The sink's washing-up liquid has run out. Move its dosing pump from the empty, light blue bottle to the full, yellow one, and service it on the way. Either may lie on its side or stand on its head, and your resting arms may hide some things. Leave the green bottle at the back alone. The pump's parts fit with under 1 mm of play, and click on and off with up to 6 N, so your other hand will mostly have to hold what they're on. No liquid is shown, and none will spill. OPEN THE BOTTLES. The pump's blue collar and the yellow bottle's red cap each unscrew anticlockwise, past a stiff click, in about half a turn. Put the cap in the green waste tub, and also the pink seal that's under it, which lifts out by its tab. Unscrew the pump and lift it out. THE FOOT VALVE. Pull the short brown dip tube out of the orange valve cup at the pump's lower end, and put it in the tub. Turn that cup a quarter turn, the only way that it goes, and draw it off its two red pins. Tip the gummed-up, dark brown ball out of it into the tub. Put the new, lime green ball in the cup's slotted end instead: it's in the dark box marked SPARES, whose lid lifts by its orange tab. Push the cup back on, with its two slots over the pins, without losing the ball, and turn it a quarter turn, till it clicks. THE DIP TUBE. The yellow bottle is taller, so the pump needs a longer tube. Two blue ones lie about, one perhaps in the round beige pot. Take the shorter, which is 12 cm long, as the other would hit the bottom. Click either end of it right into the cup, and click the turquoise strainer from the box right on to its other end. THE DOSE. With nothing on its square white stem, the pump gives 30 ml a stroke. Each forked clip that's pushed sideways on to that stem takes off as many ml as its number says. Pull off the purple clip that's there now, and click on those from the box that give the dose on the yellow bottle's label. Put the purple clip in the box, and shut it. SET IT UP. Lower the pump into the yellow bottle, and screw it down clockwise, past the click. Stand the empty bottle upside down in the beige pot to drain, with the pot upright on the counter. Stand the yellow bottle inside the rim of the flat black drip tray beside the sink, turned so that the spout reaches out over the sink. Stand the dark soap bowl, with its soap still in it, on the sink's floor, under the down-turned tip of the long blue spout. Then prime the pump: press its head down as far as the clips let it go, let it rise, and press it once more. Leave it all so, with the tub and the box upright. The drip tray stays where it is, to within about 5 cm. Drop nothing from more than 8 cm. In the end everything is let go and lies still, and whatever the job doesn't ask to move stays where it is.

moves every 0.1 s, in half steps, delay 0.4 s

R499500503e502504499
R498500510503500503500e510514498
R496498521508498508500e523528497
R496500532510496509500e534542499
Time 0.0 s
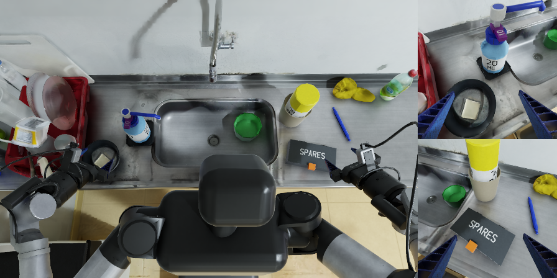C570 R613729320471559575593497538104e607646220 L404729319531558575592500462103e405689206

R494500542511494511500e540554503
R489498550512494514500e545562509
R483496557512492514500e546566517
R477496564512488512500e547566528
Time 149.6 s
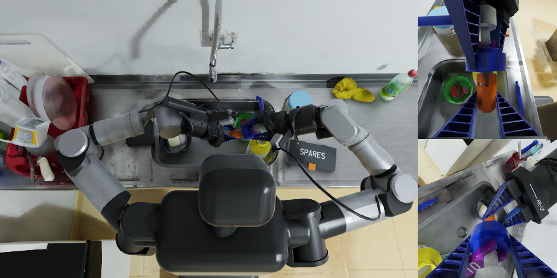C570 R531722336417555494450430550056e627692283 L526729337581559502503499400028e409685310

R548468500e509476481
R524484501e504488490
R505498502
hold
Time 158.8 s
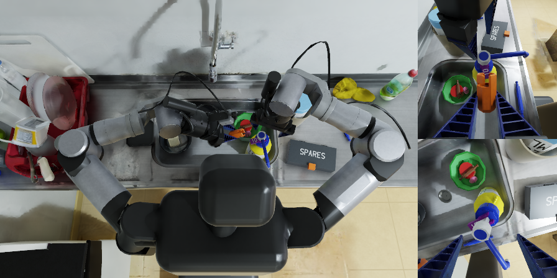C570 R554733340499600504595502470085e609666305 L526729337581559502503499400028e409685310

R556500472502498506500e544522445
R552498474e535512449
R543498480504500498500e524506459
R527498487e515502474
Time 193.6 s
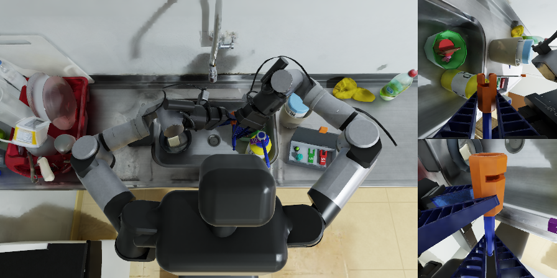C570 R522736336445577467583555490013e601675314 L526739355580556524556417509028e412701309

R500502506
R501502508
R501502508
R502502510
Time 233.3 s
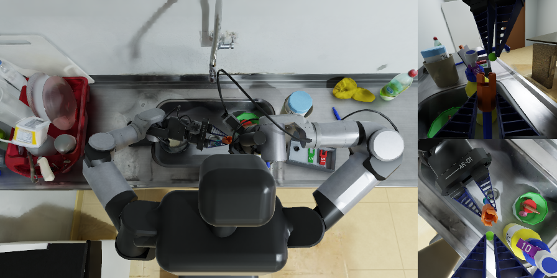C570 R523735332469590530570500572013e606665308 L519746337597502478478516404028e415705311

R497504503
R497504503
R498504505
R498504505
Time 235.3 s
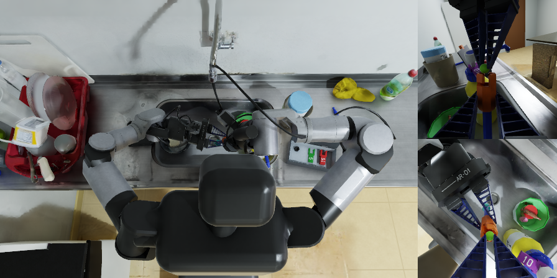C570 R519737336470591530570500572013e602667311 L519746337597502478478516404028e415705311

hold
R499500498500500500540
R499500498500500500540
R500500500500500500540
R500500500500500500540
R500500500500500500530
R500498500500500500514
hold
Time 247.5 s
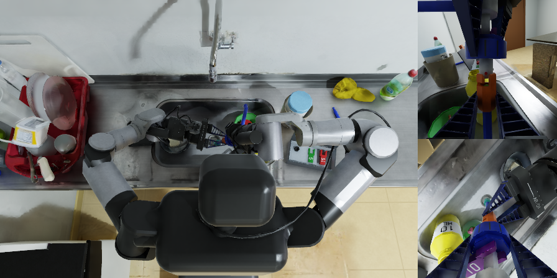C570 R520734334470593523431462562056e604666310 L519747337598502478478516404028e415705311

R498506501
R498508501
R498508501
R498508501
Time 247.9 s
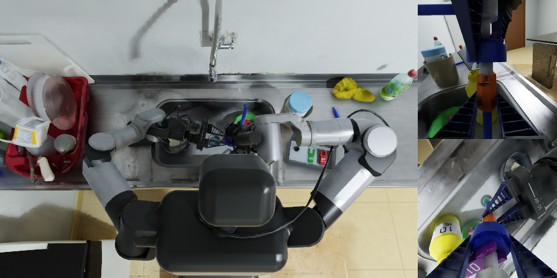C570 R520735334470593523431462562056e604667310 L519747337598502478478516404028e415705311

R498506501
R498506501
R498506501
R498508501
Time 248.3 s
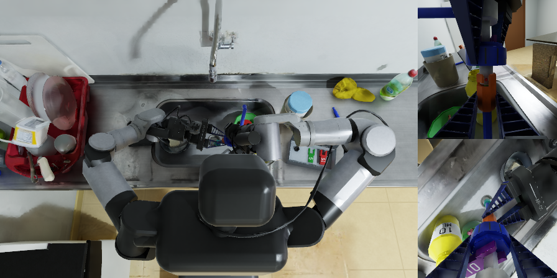C570 R520736334470593523431462562056e603667310 L519747337597502478478515404028e415705311

R498508501
R498504501
hold
hold
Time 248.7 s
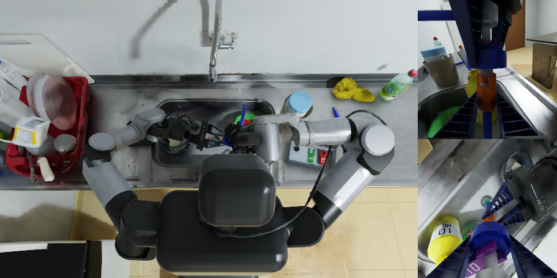C570 R519737334470593523431462562056e603668311 L519747337597502478478515404028e415705311

hold
R500502500495516504490
R500502500490530508490
R500502500488534507490
R500500500488534507490
R500500500488534507490
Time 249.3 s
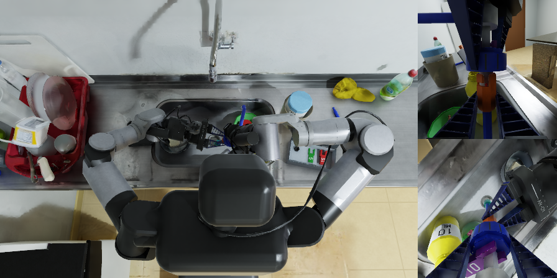C570 R519737335470593523435462566056e603668311 L519747337597502478478516404028e415705311

R500500500488534507490
R501500502490534506490
R501500502490534508490
R500500500489534509490
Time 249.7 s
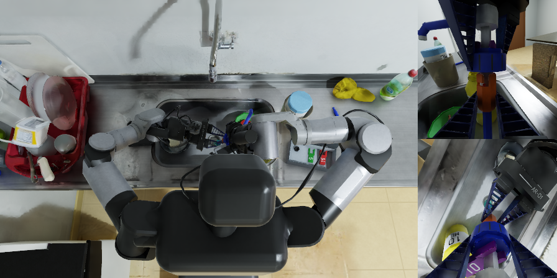C570 R519738335470593523457466584056e602668312 L519747337597502478478516404028e415705311

R500500500488534507490
R500500500488534507490
R500500500488534507490
R500502500489536509490
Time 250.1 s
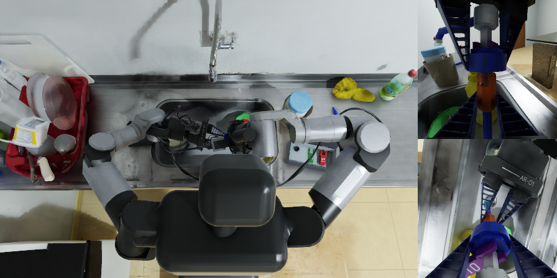C570 R519737335470593523483471594056e601668313 L519747337597502478478516404028e415705311

R500502500489536509490
R500502500488534507490
R500502500488534507490
R502500499488534507490
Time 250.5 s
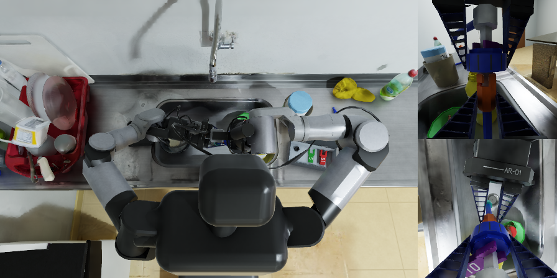C570 R519737335471593523510479597056e600668313 L519747337597502478478516404028e415705311

R502500499489534509490
R502502499489534509490
R502502499488534507490
R500502500486534508490
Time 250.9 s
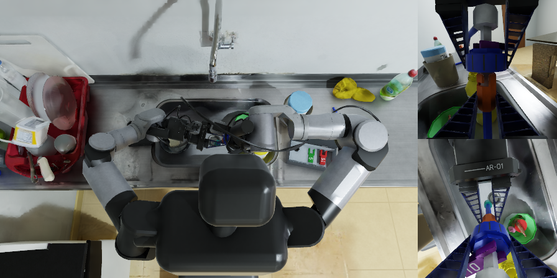C570 R519737335471593523536489593056e600668313 L519747337597502478478516404028e415705311

R502502499488534507490
R502502499493520505490
hold
hold
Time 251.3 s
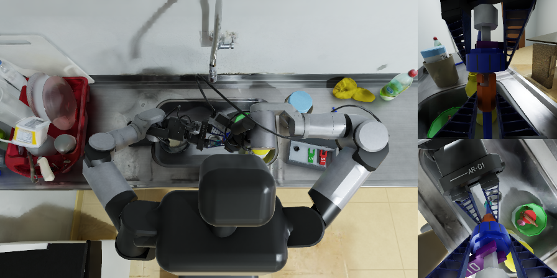C570 R519737336471593522559499581056e600668313 L519747337597502478478516404028e415705311

hold
hold
L500500500500500500540
L500500500500500500540
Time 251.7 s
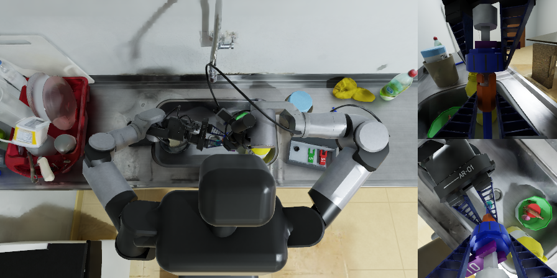C570 R519737336471593522566503575056e600668313 L519747337597502478478516404028e415705311

L500500500500500500540
L500502500500500500540
L500502500500500500534
L498502501500500500520
L498502501500500500506
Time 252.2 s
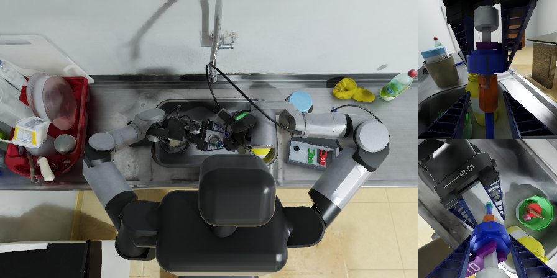C570 R519738335471593522566503575056e600668313 L519746337598502478478516404069e415705311

hold
hold
hold
hold
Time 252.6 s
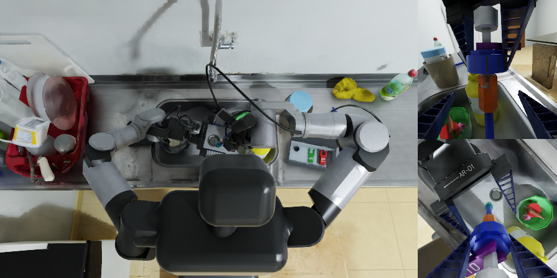C570 R519738335471593522566503575056e600668313 L519746337597502478478516404102e415705311

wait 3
L478500505e491498495
L435500516e480492489
L422500522e477490486
L458502513e486494493
L493502503
L500500500
hold
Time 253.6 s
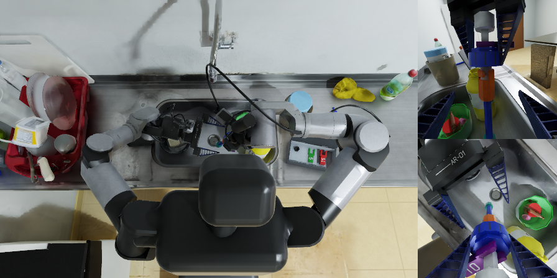C570 R519738335471593522566503575056e600668313 L509746339597502477477516404102e413704310

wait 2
R503496501e501498497
R515486505503494497490e511494491
R531470511507486495490e522486480
R543456515510482494490e533480469
R554448514512478493490e538476460
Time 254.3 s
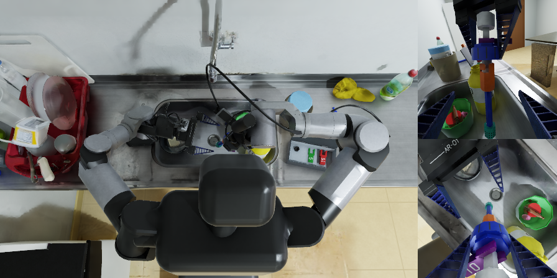C570 R520738335471593522566503575056e601667312 L508746339597502478478516404102e412704309

R558440510512474493490e541476453
R562438504511472491490e541476448
R560436499513472490490e538478445
R556440494512472493490e535480444
